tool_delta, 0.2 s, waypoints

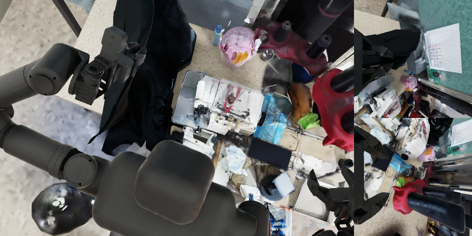R 471 1024 52, -6 57 82, 100 1 7, 94. L -112 878 383, 41 65 64, 83 2 -55, 17. Camera 1228, 0 98 20, 100 0 0

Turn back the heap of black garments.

L505527506498500503483
